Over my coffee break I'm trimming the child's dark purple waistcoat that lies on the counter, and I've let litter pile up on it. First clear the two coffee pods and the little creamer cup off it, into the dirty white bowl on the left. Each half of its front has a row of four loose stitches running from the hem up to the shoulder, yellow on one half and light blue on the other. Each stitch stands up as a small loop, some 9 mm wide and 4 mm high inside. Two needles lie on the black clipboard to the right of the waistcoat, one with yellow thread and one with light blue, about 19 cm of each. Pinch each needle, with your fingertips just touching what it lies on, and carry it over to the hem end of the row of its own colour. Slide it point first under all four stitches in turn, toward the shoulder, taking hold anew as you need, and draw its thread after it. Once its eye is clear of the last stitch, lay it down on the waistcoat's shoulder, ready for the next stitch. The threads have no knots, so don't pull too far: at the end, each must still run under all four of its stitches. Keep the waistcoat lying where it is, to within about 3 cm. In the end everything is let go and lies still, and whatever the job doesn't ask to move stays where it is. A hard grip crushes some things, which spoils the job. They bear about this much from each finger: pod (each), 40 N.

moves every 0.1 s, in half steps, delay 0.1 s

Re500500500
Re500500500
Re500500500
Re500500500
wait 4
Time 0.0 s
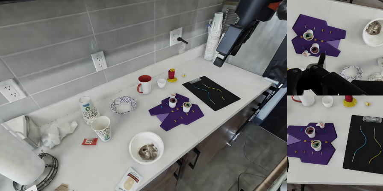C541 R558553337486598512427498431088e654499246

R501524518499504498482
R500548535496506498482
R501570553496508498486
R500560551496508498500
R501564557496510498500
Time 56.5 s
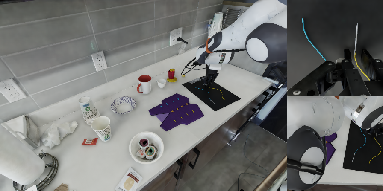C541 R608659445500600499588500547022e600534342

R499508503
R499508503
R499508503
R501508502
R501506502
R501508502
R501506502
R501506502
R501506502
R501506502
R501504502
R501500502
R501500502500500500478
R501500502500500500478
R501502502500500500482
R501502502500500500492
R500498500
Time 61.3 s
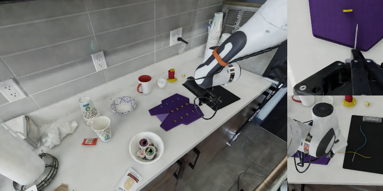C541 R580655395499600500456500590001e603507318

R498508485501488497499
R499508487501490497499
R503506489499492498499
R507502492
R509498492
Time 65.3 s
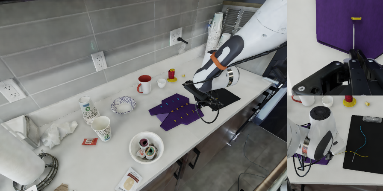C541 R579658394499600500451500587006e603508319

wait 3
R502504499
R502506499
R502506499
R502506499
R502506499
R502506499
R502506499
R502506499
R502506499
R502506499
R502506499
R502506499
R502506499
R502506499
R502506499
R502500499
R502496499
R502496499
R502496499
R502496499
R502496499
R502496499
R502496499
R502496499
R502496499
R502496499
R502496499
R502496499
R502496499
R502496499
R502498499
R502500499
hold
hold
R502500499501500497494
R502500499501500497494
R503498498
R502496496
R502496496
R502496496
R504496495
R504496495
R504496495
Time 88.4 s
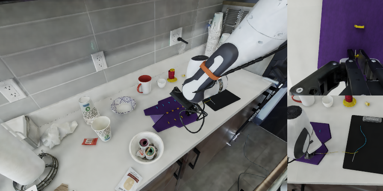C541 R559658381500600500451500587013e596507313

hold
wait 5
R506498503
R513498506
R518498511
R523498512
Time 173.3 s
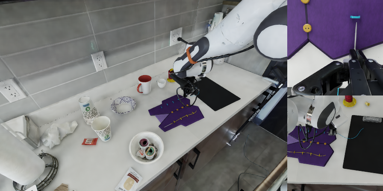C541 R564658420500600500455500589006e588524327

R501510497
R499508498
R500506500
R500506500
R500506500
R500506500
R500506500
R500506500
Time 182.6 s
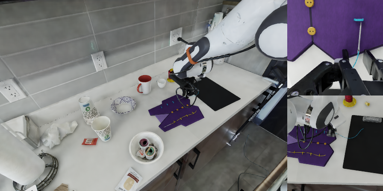C541 R564657418501600499456501590028e588523326

R496506505
R495504507
R495502507
R493500508
R495502507
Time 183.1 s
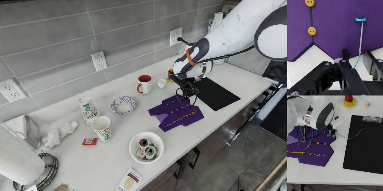C541 R564658418501600499456501590028e588523326

R496502505
R498502504
hold
hold
R500500500499500503472
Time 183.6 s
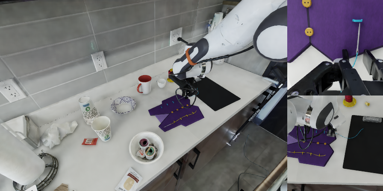C541 R563658419501600500455501590028e588524326

R500500500499500503472
R501498497498500501476
R500496496500498500486
R496496493
R493496492
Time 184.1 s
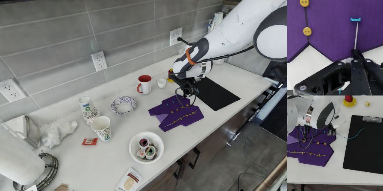C541 R563658419500600500456500590001e588524327

R491496492
R487498489
R490498490
R491498489
R494498490
R495498491
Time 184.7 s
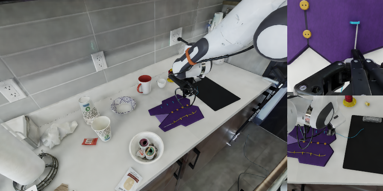C541 R562658419500600500456500590001e588524326

R495498491
R495498491
R498498492
R501498495
R505498497
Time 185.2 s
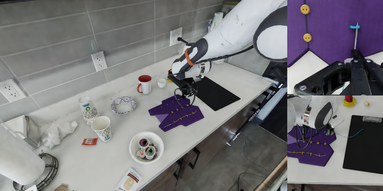C541 R561658418500600500455500589001e588524326

R508498498
R508498498
R508498498
R508498498
R505498497
R503498498
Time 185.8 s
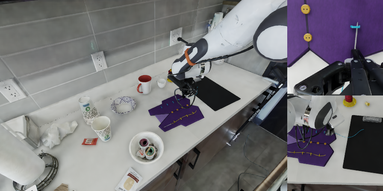C541 R561658418500600500455500589001e588524326

R502498496
R501498497
hold
hold
hold
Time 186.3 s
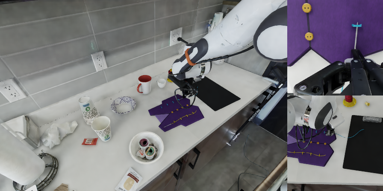C541 R561658418500600500455500589001e587523325

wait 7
R491498496
R482498492
R475500489
R475500489
R478500490
R482500492
R484500493
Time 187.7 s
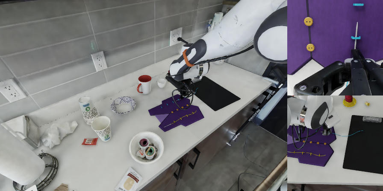C541 R557658416500600500455500589001e586523324

R484500493
R487500494
R491500496
R495500499
hold
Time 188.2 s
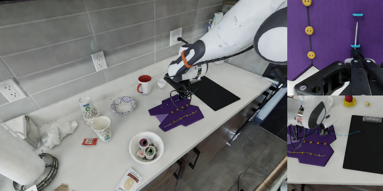C541 R555658415500600500455500589001e585523323

hold
R498500501500502500527
R498500501498502501527
R498498501498500501524
R498496501498500501514
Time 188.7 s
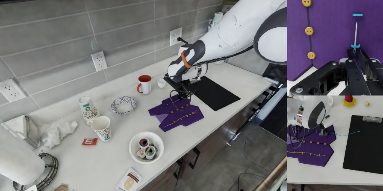C541 R555658415501600500456500590018e585523323

R488498495498500501505
R479498491
R474500487
R477500488
R479500491
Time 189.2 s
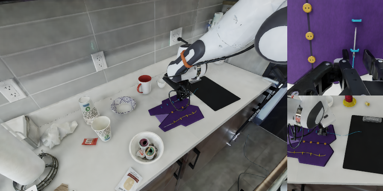C541 R552657413500600500456500590028e585523323

R482500492
R482502492
R480502493
R483504494
R486506496
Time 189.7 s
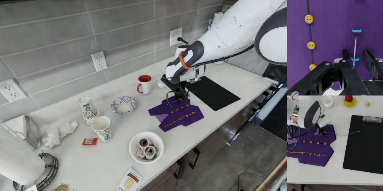C541 R550657412500600500456500590028e585523322

R490506499
R494506501
R495504503
R497504502
R497504502
R498504504
R498504504
R498506504
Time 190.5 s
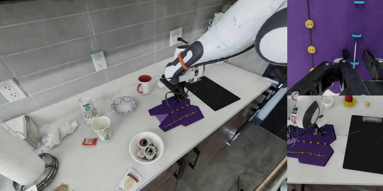C541 R549657411500600500456500590028e584523322

R499506503
R501506502
hold
hold
hold
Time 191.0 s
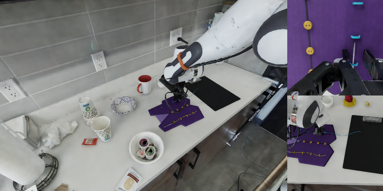C541 R548658411500600499456501590028e584524322

R502500499500500500472
R502500499500500500472
R502498499500500500476
R502496499500500500486
R495496496
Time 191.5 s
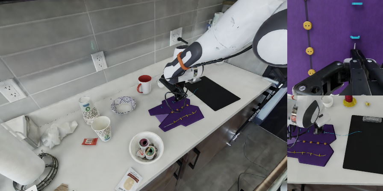C541 R548658412500600499455501590001e584524322

R490496494
R490496494
R485496490
R481496490500498500500
R482498492
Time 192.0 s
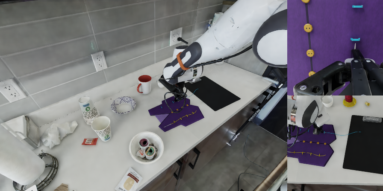C541 R547658411500600499455501590001e583524322

R485498495
R491498496
R495498499
R496498498
R496498498
R496498498
R496498498
R496498498
hold
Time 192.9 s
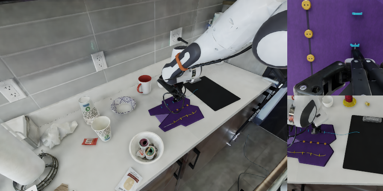C541 R545658410500600499455501589001e583524321

hold
hold
hold
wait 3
R501496502500500500522
R501496502500500500522
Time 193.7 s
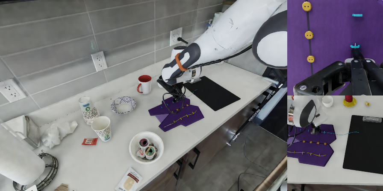C541 R545658410500600499455501589004e583524321

R508496502500500500518
R515496505500500500509
R520496507
R523496508
R522496506
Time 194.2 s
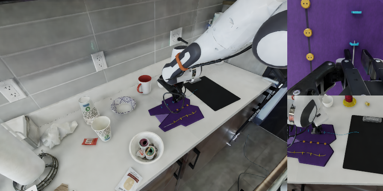C541 R546658411501600499455501589023e583524322

R515496503
R512498500
R508500498
R506502499
R506502499
R506502499
R506502499
R506502499
R505502497
R505502497
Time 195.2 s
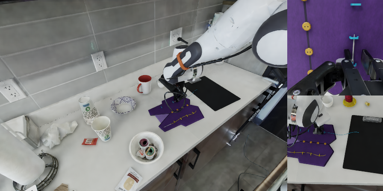C541 R548658412501600499456501590023e584524322

R504502495
R502502496
R502502496
R502502496
R502502496
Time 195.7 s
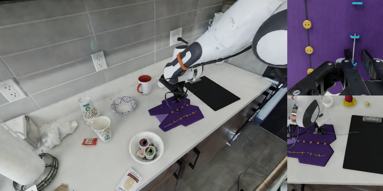C541 R548658412501600499454501589023e584524322

R502502496
R502502496
hold
hold
hold
R499502498500502500478
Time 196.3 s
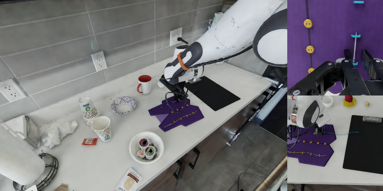C541 R549658412500600500455501589023e584524322

R498500497500502500478
R498498497500502500482
R498496497500502500492
R493496495
R486496492
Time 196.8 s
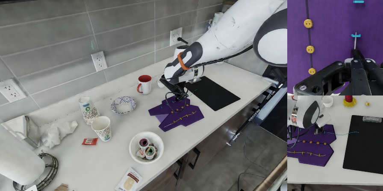C541 R549658411500600500455500589001e584524322

R484496493
R479496491
R475496489
R473496490
R477496492
R481496495
R485496497
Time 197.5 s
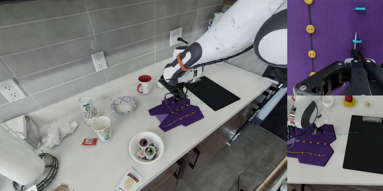C541 R547658410500600500454500589001e583523321

R485496497
R487496498
R491496501
R495496503
R500496507
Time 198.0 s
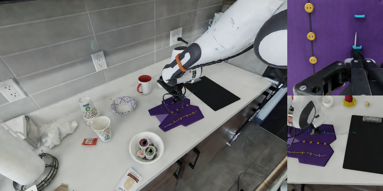C541 R545658409500600500456500590001e583523321

R502496508
R502496508
R502496508
R502496508
R501498506
R500498504
hold
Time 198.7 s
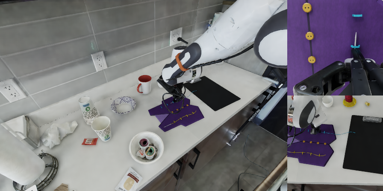C541 R545658410500600500456500590001e583523321

hold
hold
R502502499499498498527
R502502499499498498527
R500500500499498498524
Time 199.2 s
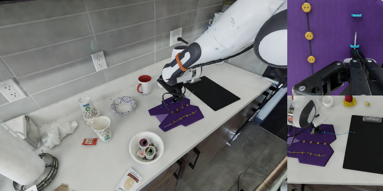C541 R545657410500600500456500590013e583523321

R500498500500498500514
R491500496500500500505
R482500492
R477500488
R477502488
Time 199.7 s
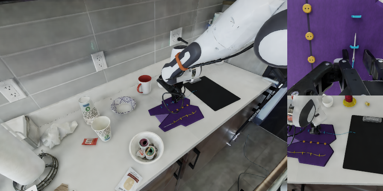C541 R544657409500600500455500589028e583523321

R477504488
R479504487
R479506487
R477506488
R481510490
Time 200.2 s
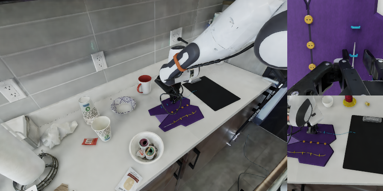C541 R541657407500600499455500589028e582523320

R484512493
R491512496
R492512498
R493510500
R493508500
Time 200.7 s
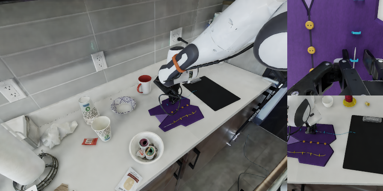C541 R540657407500600499455501589028e581524319

R492508498
R495506499
R495504499
hold
hold
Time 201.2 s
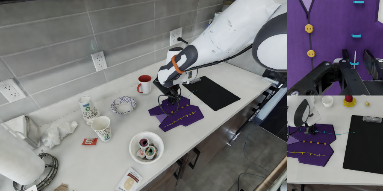C541 R539658406500600499456501590028e581524320

hold
R500500500500498500472
R498500501500498500472
R498498501500500500476
R499496498500500500486
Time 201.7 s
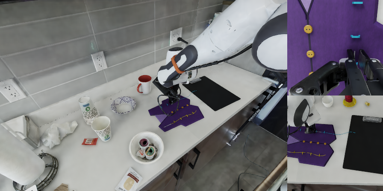C541 R538658407500600499456501590009e581524319

R494498497
R489498493
R489498493
R486498492
R486500492
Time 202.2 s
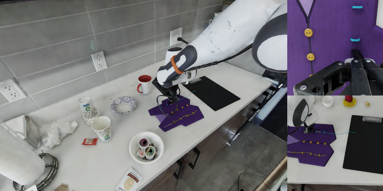C541 R537658406500600499455501590001e580524319

R487500494
R491500496
R496500498
hold
hold
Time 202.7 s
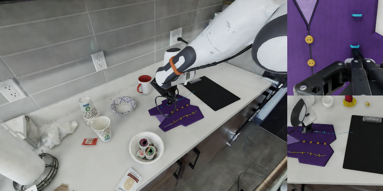C541 R535658405500600500456500590001e580525319

hold
R500498500500500500522
R500496500500500500522
R506496503500500500518
R513496506500500500509
R518496508
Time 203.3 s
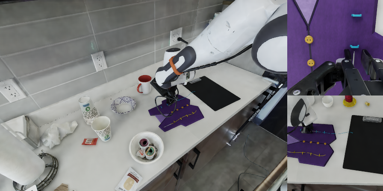C541 R535658405500600500456500590023e580525319

R524496509
R524494509
R519496505
R515498503
R511500498
